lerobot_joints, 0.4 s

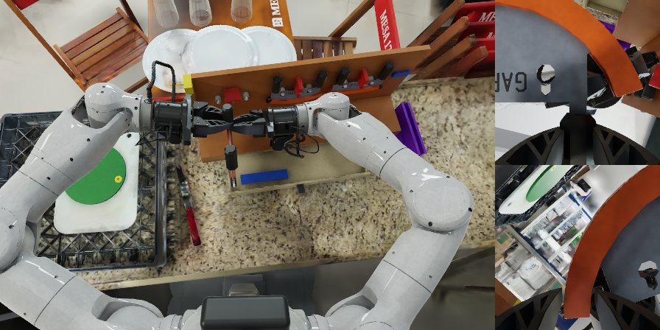R joints 13 -52 -36 -77 -54 -14 -63, 467 29 273, -10 100 -1, -73 -6 68, 25. L joints -22 -35 26 -89 77 -17 57, 450 41 319, 1 -98 -21, 93 9 -36, 24. Camera 137 4 974, 30 -1 -95, 0 -100 1
{"right_j1.pos": 13.0, "right_j2.pos": -52.2, "right_j3.pos": -36.4, "right_j4.pos": -77.3, "right_j5.pos": -54.2, "right_j6.pos": -14.3, "right_j7.pos": -63.3, "right_grip.pos": 27, "left_j1.pos": -21.8, "left_j2.pos": -34.8, "left_j3.pos": 25.6, "left_j4.pos": -88.5, "left_j5.pos": 76.6, "left_j6.pos": -16.7, "left_j7.pos": 57.2, "left_grip.pos": 27}

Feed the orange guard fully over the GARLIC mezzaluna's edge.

{"right_j1.pos": 13.1, "right_j2.pos": -53.5, "right_j3.pos": -35.1, "right_j4.pos": -74.6, "right_j5.pos": -57.5, "right_j6.pos": -8.3, "right_j7.pos": -64.5, "right_grip.pos": 4, "left_j1.pos": -21.8, "left_j2.pos": -34.8, "left_j3.pos": 25.6, "left_j4.pos": -88.5, "left_j5.pos": 76.6, "left_j6.pos": -16.7, "left_j7.pos": 57.2, "left_grip.pos": 0}
